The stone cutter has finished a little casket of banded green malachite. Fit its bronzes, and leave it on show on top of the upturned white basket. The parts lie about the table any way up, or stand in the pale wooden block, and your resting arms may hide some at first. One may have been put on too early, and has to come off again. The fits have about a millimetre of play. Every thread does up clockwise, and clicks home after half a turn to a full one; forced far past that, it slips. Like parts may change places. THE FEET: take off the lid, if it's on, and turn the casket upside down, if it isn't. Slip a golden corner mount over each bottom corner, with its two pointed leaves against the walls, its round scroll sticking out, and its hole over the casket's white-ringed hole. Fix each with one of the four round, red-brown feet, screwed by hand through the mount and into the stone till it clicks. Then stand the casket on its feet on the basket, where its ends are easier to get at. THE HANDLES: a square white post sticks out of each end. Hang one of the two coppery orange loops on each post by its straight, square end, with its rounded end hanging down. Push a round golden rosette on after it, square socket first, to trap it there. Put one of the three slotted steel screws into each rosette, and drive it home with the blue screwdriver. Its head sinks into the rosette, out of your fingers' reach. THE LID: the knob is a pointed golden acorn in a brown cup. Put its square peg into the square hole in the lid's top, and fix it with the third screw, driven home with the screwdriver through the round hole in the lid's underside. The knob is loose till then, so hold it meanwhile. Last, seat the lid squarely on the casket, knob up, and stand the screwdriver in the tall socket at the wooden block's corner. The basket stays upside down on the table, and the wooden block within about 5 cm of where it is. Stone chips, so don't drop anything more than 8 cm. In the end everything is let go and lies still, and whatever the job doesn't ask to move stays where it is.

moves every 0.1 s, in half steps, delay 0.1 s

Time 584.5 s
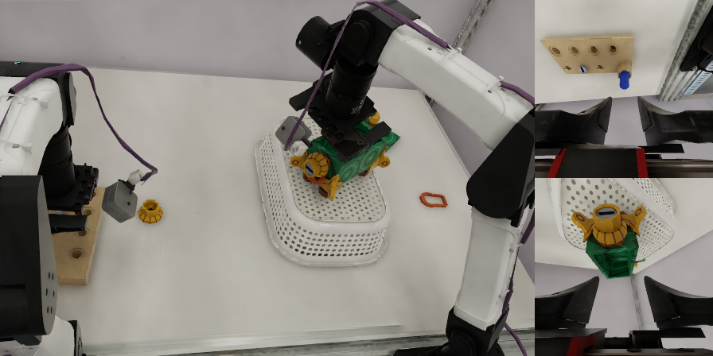C545 R560630407512596524436489576091 L443652353500600498506498400053

R509498491495498493500
R510498489495498493500
R509498491495498493500
R507500495497498495500
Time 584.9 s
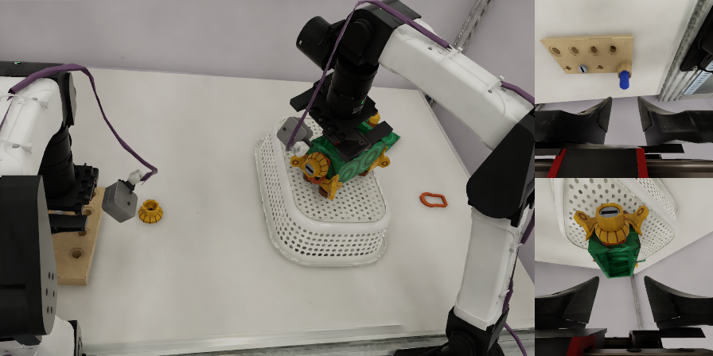C545 R561629406513597523436491576091 L443652353500600498506498400053

R503500496
hold
hold
hold
